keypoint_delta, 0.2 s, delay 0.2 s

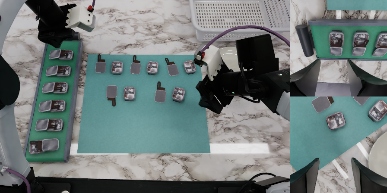R 179 594 266, -52 78 35, 57 1 82, 59. L -253 576 443, 23 97 5, 0 5 -100, 49. Camera 704, 1 92 40, 100 -1 0

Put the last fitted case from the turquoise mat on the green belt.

R500500500497500496502500504 L499488497500501512500498503
